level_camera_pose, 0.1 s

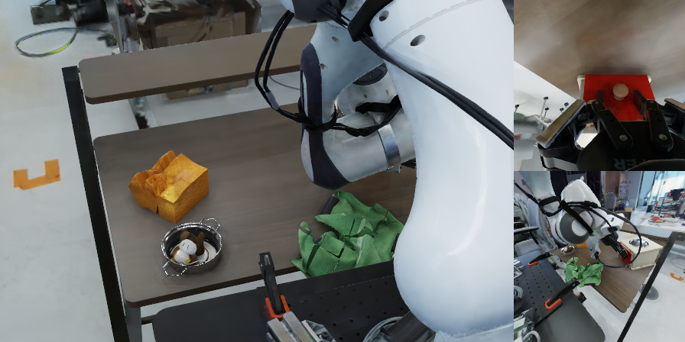R 197 831 1074, 13 82 55, -97 0 23, 50. Camera 898, 0 65 76, 100 0 0
R549708518513582555403500523050

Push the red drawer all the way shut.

R550709523513580559403500523050
